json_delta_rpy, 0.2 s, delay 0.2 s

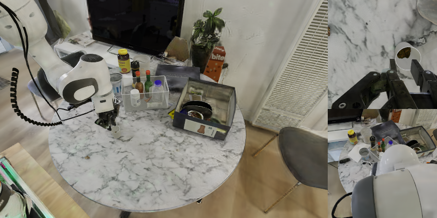R 435 28 91, 0 0 -100, 99 16 0, 29. Camera 131 -473 735, 59 41 -70, 59 -81 3

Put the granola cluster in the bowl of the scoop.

{"arm": {"position": {"x": -29.7, "y": -1.0, "z": 0.1}, "rotation": {"roll": 0.1, "pitch": 0.3, "yaw": 1.4}}}
